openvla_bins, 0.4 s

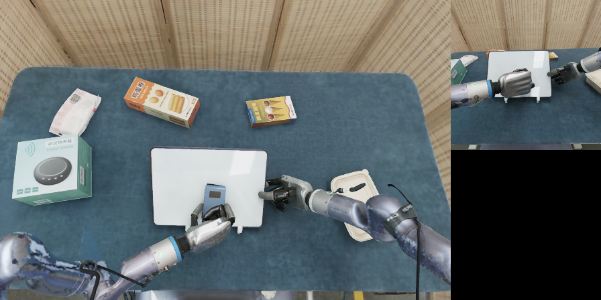R 90 116 777, -99 -14 -8, -3 -30 95, 5, tips -20 100 105, -40 109 134, -45 75 99, -54 73 77, -71 74 70. L -33 150 761, -1 -46 89, 100 3 3, 54, tips -1 90 124, 14 135 150, 23 79 88, 35 78 70, 53 83 64. Camera 847, 2 -37 -93

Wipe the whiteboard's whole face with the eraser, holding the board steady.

128 128 128 128 128 128 0 128 128 128 128 128 128 128 128 128 128 128 128 128 128 128 127 133 130 128 128 128 114 128 128 128 128 128 128 128 128 128 128 128 128 128 128 128
